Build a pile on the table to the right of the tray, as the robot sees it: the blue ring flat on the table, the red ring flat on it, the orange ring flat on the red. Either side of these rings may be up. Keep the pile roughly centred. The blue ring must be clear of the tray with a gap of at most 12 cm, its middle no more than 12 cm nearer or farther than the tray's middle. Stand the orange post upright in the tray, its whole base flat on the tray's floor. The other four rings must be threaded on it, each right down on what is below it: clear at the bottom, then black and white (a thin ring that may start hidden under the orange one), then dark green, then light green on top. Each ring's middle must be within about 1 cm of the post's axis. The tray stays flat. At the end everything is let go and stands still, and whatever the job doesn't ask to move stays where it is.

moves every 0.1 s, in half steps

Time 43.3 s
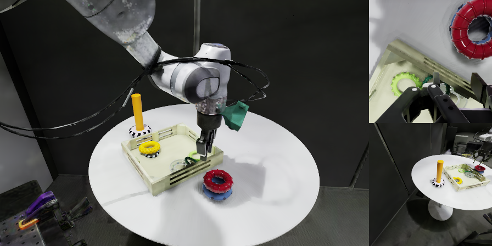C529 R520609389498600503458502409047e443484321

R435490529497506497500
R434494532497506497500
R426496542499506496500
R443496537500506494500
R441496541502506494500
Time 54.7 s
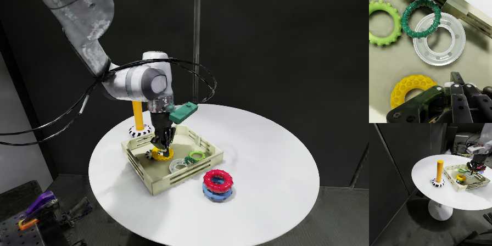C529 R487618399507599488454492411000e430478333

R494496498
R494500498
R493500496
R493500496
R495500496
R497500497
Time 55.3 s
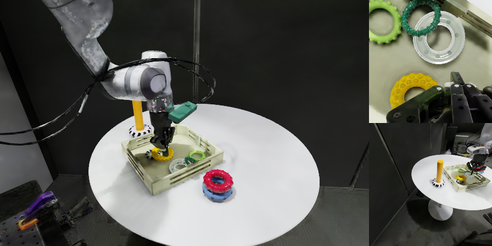C529 R486618399507599488454492411000e429478333

hold
hold
hold
hold
R501498515503500503540
R502496530506500506540
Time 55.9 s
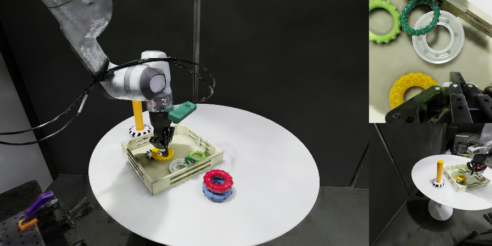C529 R486617400507599488455492411007e429478333

R505490559513500513540
R508488583515500518538
R510494577513500517529
R511502578512502519521
R511510573512502519512
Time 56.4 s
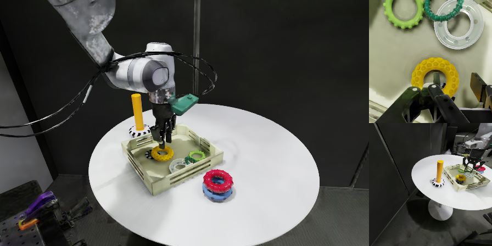C529 R486613410502600495456496410048e430479333

R511512572512502519500
R512514559511502517500
R510514552510502514500
R507514547508500513500
R507512542508500513500
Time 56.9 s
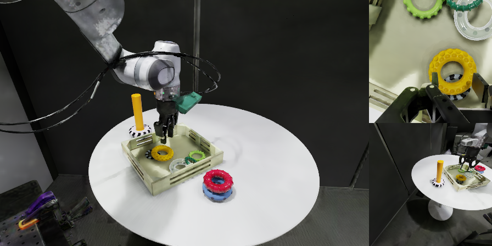C529 R487612417496600499456498410050e434483335

R507512541506500513500
R507512536506502513500
R507512536506502513500
R507512536507502511500
R506512532507502511500
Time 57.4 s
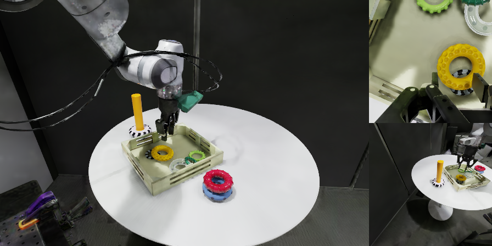C529 R487612421494600502456499410050e436484335

R505512527505502510500
R504514520503502510500
R504514518504500508500
R505514516504500508500
R503514516504502508500
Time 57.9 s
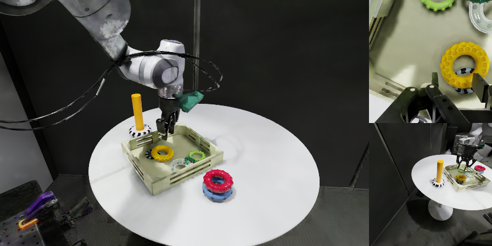C529 R487612423492600503456499410050e436486336

R504512514502502507500
R503510510
R502506507
R501500503
hold
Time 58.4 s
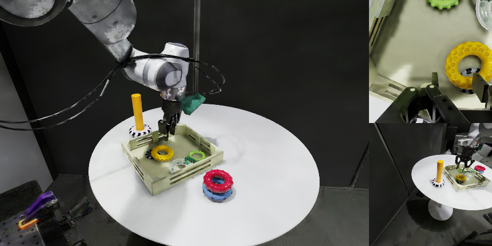C529 R488614425489599504455498411050e439488337

R499496497
R499496497
R498498495
R499498496
R499498496
R499498496
R499498496
R499498496
R499498496
R499498496
R499498496
R499498496
R499498496
R499498496
R497498497
R499500497
R499500497
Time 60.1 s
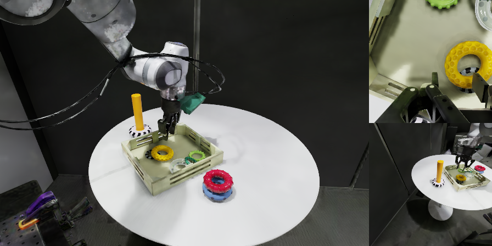C529 R487613424489599503456498410050e438488336

hold
hold
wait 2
R496520499
R491540497
R487556500
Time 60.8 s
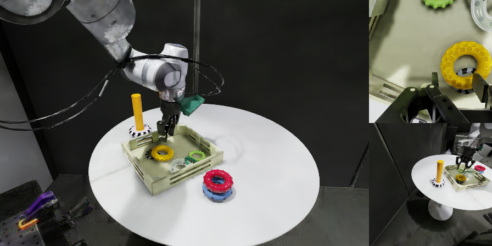C529 R486615422488599502456497410050e438488336

R491564508504500499500
R497564514
R502554518
R506548521
R506542521
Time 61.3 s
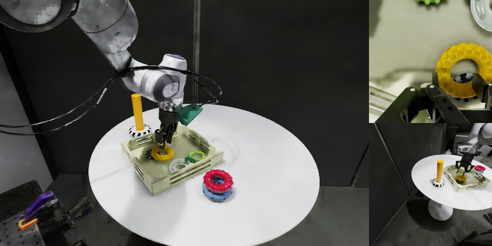C529 R484622421487599503455496411050e440490337

R507538522
R507538522
R507536522
R507536522
R507538522
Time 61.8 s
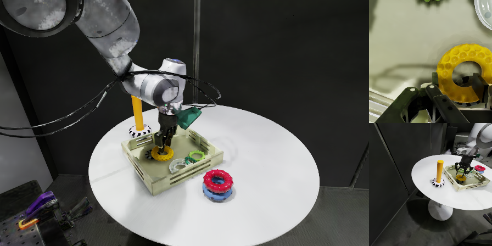C529 R483626421487599503455497411050e441492338

R510534520
R510528520
R512524521
R512520521
R512520521
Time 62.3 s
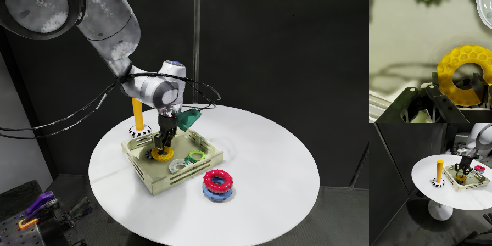C529 R483627421487599503456497410050e441493339

R512520521
R510518520
R507514515
R507506511
R504502506
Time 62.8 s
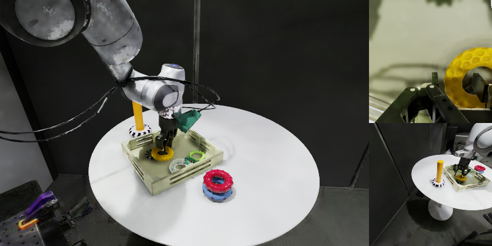C529 R484630424489599504456499410050e442495340

R504498501
R501496498
R499496497
R497498497
R497498497
R497498497
R497498497
R497498497
R497498497
R497498497
R497498497
R497498497
R497498497
R497498497
R497498497
R497498497
R497498497497500501460
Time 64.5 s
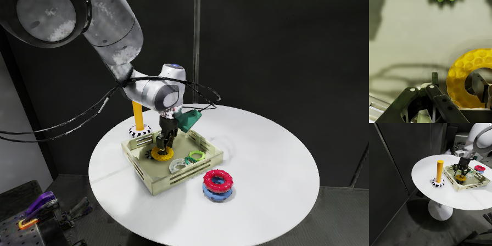C529 R485630424489599504456499410049e442495340

R499496497497500501460
R499496497497500501460
R499496497499500502462
R501496498499500502472
R500496500500500500481
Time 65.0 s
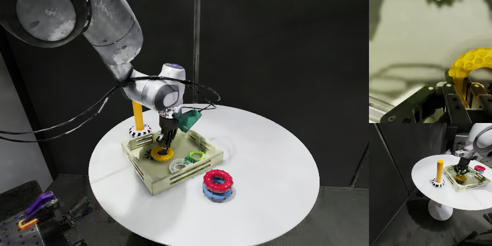C529 R484630424489599504456498410016e442495340

R500498500500500500484
R500498500500500500484
R500500500500500500484
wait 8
R503484499
R505468498
R519442481
R533420467
R553410444
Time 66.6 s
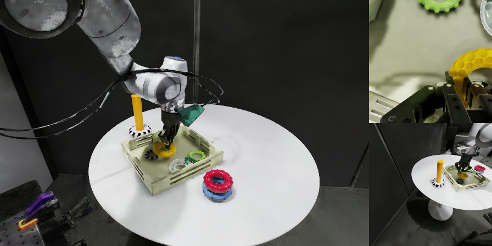C529 R489623422491600503455498411016e441492338

R568410426502498501490
R571430421
R564454423502496501490
R557470431504496501490
R531486458
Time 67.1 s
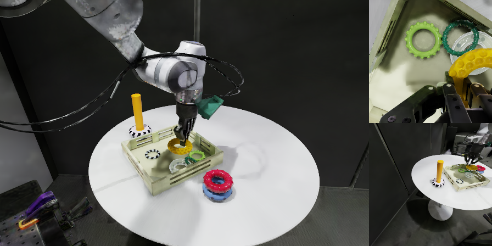C529 R504611408493600502454499411016e440486330

R533492459504496501490
R539492454
R551490443503496499490
R543490455
R550492454
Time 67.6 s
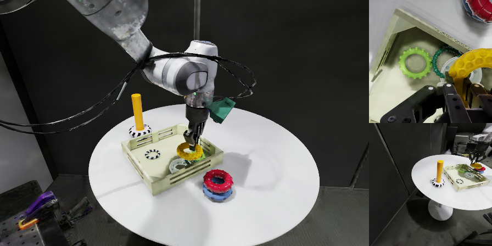C529 R512609399495600502454499411016e441485326

R554492453503496499490
R565492446503496497490
R552494459
R555496456
R560498455503494497490
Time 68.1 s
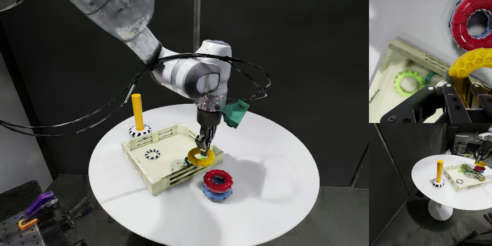C529 R521608389497600502454500411016e442485322

R567498451501494496490
R567508451501494496490
R563518458501496496490
R555526468501494496490
R542526483503494499490
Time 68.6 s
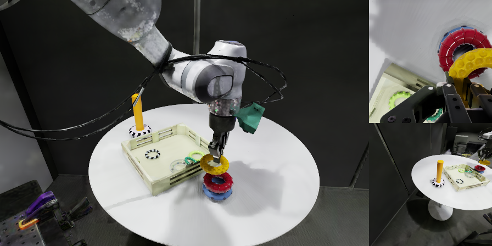C529 R530607380499600501453501412016e444485320

R531536496503494499490
R524540504503494499490
R521542507503494497490
R522542510503494497490
R524540510506496496490
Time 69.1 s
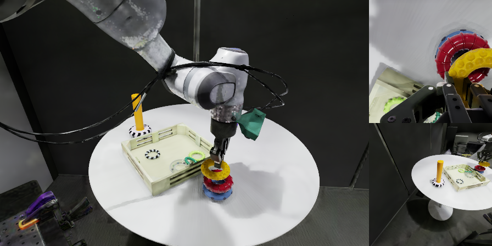C529 R531611379498600501454500411016e446488320

R524532510506496496490
R524532510504496495490
R525532508504496495490
R524532510504496495490
R524530510504496495490
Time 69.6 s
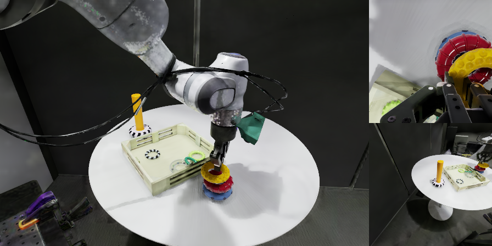C529 R531614378498600501454500411016e447489320

R524526510504496495490
R524522510504496495490
R524518510504496495490
R520516509
R514512507
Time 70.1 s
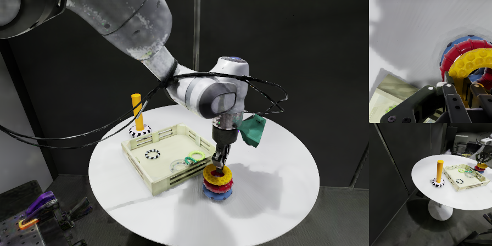C529 R533617379500600502455502411016e448491320

R507506504
hold
hold
R498496499
R499496497
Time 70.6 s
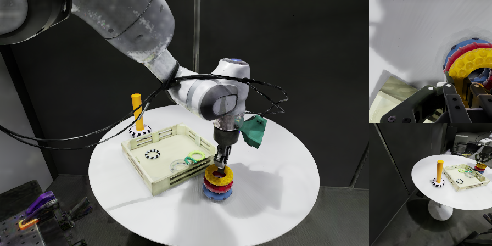C529 R534617380500600503456503410016e449492321

R497498497
R497498497
R497498497
R497498497
R497498497
R497498497
R496498499
R496498499
R496498499
R496498499
R496498499
R496498499
R496498499
R496498499
R496498499499500502531
R496498499499500502531
R496498499499500502530
R496498499499500502522
